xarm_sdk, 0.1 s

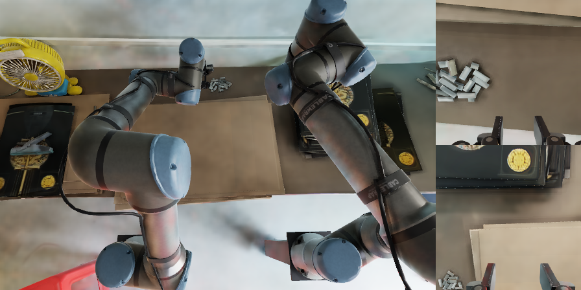R 515 -210 288, 0 0 -100, -100 0 0, 48. L 703 99 88, 34 4 -94, -13 99 0, 35. Camera 66 16 1002, 34 0 -94, -2 -100 -1
right.set_servo_cartesian([514.6, -209.8, 288.1, -180.0, 0.0, -90.0])
right.set_gripper_position(465)
left.set_servo_cartesian([702.6, 99.5, 88.4, -179.7, 20.0, -172.5])
left.set_gripper_position(338)

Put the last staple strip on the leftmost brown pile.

right.set_servo_cartesian([514.6, -209.8, 288.0, -180.0, 0.0, -90.0])
right.set_gripper_position(467)
left.set_servo_cartesian([722.9, 41.2, 76.2, -179.7, 19.9, -172.5])
left.set_gripper_position(341)
